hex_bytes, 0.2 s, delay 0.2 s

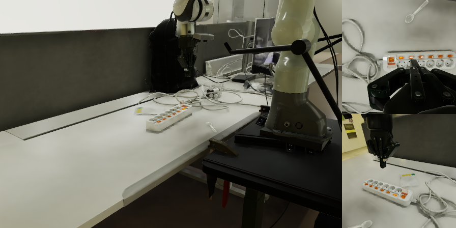R 78 253 1357, 5 99 -12, -55 -7 -83, 0. Camera 465, 0 31 95, 100 0 0

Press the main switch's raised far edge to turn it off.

77D7A091E82680B7FBFFE
